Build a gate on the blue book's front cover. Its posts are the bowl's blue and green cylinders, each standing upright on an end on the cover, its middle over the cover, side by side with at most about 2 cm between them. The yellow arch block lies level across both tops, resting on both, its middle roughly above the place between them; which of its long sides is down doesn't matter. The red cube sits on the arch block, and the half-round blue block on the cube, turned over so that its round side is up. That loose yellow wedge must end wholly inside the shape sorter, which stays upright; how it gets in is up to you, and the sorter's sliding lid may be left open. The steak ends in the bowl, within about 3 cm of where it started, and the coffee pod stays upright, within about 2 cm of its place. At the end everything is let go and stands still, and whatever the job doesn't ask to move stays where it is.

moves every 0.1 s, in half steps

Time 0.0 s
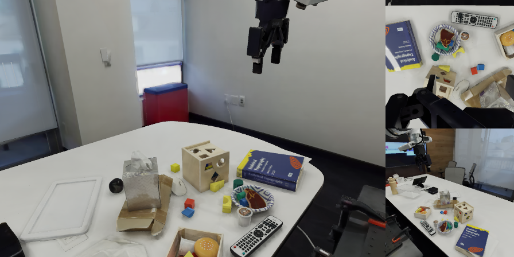C522 R543528412503599516434514426087e626439319

R502528508502502502500
R502558518502502504500
R504574522504504506500
R508588530504506506500
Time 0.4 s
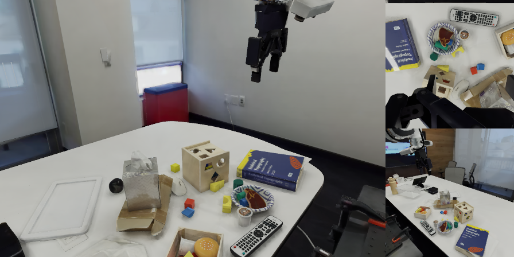C522 R543535413501599516433513427087e624438321

R510592532506506506500
R510592536506506506500
R512594536506506506500
R512596536508508506500
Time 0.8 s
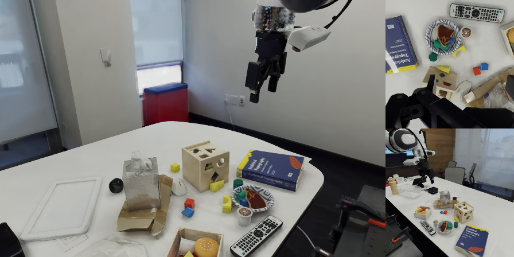C522 R543547416498599517432511428087e621438325

R510594536508508506500
R510596536508508506500
R510596536506506506500
R510596536506506506500
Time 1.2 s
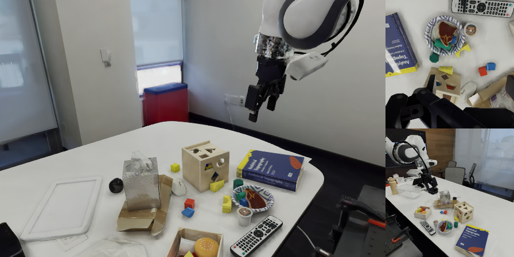C522 R544563421495598520430511430087e613437334

R510596538506506506500
R508598538506508506500
R508598536506508506500
R506598536506506508478
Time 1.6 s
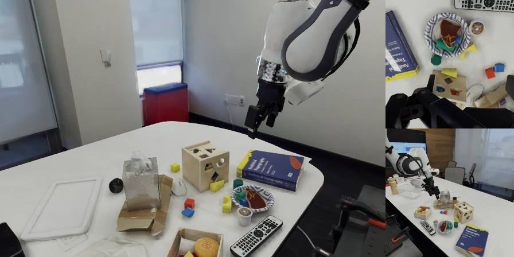C522 R545577425492597523427510432086e605439344

R506600536506506508478
R506600536506506508480
R506600536504506508490
R502600540504506508500
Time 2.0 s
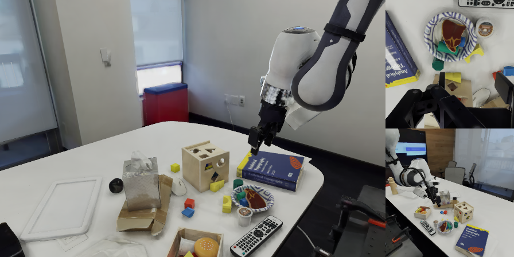C522 R548591429489596525426509434065e597444357

R496598542504506508500
R492600542506506506500
R492604540506506506500
R492604540506506506500
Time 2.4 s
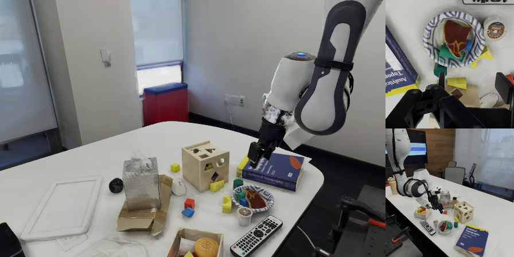C522 R548604433486595527424507436065e586452368

R494606542506506506500
R496600544506506506500
R496590542506506506500
R494576538506506506500
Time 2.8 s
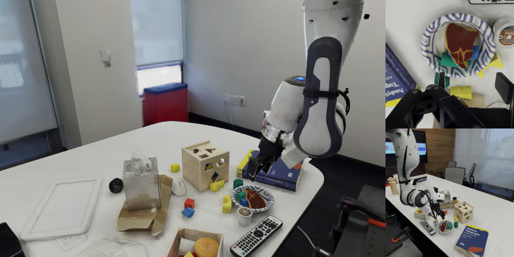C522 R549618436484594529423506437065e576464377

R494562532504504504500
R494548528504504504500
R494538524502504504500
R494530522502504504500
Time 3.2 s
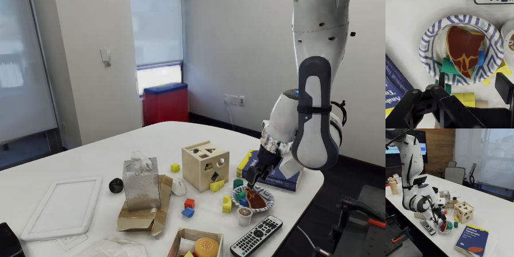C522 R549625438483594530423506437065e571471382

R494524520502504504500
R494522518502504504500
R494522516502506504500
R494522514502506504500
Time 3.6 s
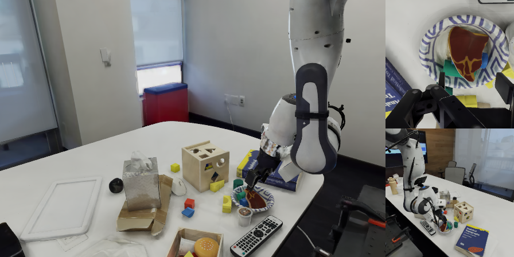C522 R549628440483594530422506437065e569475383

R494518512502506504500
R492514510e504514514
R492508510e506508512
R492504508
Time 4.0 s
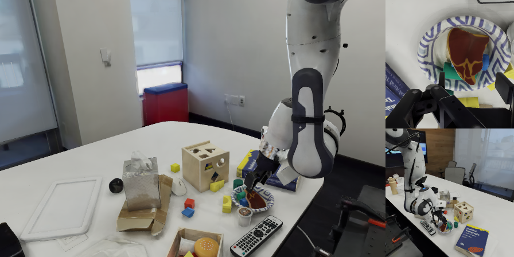C522 R548630440483594531421506439065e569477384

R496500510
R500500510
R500500508
R500500506
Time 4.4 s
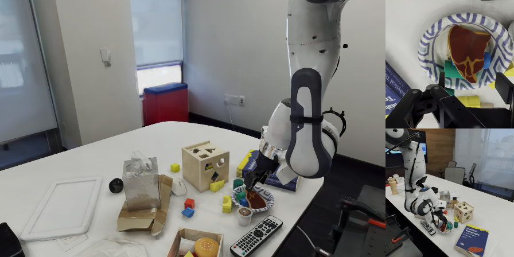C522 R548630441482593531421506439065e569477385

hold
hold
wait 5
R500510500
R498518500
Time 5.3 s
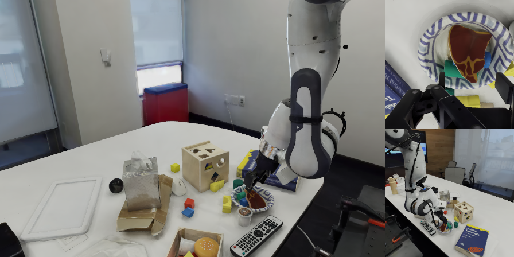C522 R548631441482593532421505439065e570478386

R498528500
R496532502
R496536502
R494536504
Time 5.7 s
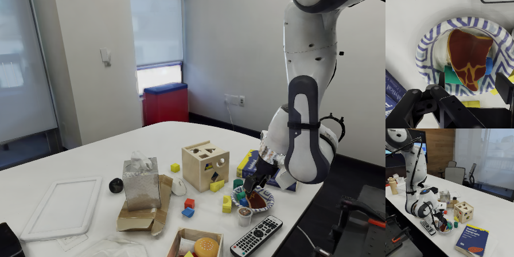C522 R548634441482593531421505439065e568481387

R496526504e498522514
R496522504e500520512
R496520504
R498518504
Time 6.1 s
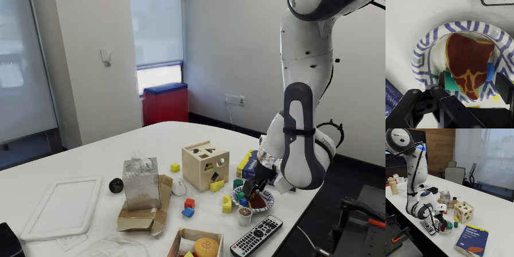C522 R547638441482593532421506439065e567485388

R498518504
R498520504
R498522502
R498516502
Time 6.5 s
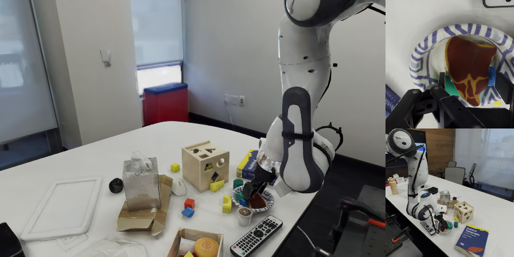C522 R547641441482593532421506439065e567487389

R498510502
R500506504
R500502504
hold
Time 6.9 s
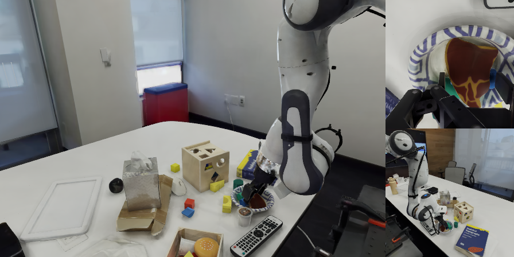C522 R547642442482593532421506439065e566488390

hold
hold
hold
hold
hold
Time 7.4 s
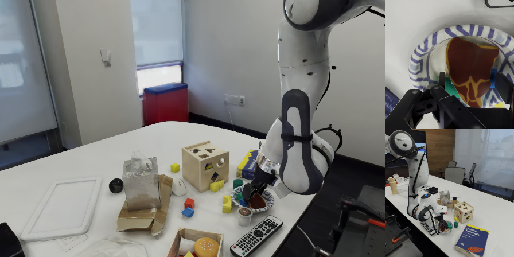C522 R547642442482593532421506439065e567488390

R500500498498498500460
R500500498498500500460
R500500498498500500460
R500498500498500500460
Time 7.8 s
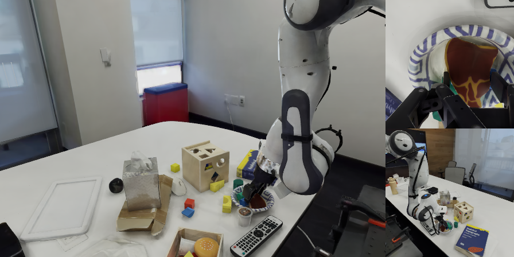C522 R547642442482593531421505439056e567488390

R500498500500498498460
R500498500500498498460
hold
hold
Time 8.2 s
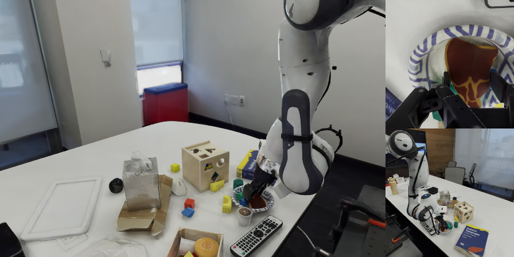C522 R547642442482593531421505439056e567488390

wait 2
R500466498
R502434498
R500408498498504500490
R504388492496506500490
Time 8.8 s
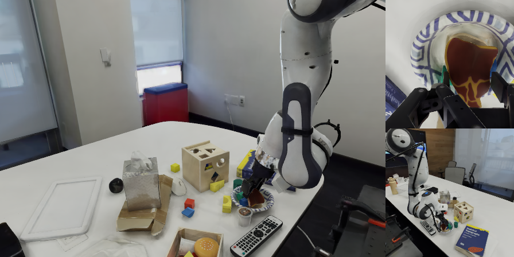C522 R545636444481593532422506438056e569484389

R496402480490520504490
R492422470486534508490
R482448462482546510490
R476466460480552512490
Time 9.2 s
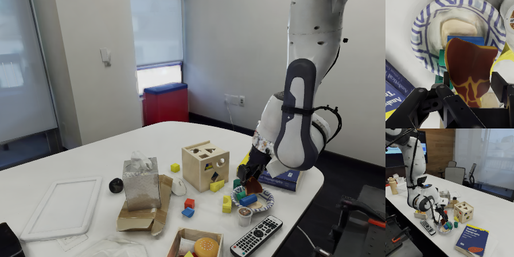C522 R543626443483594530414501448056e573473385

R472480462478556514490
R470486464478558516490
R470488468480560516490
R470490472480560514490
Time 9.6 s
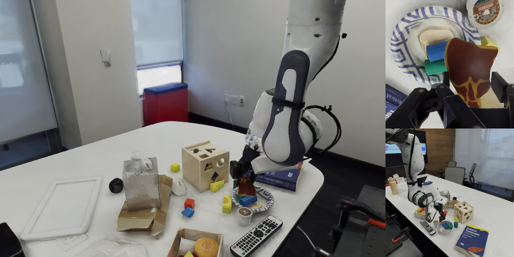C522 R537625439483595525405491471056e574470383

R468490474480560514490
R464492474480560514490
R462492476480560514490
R464492478480558514490
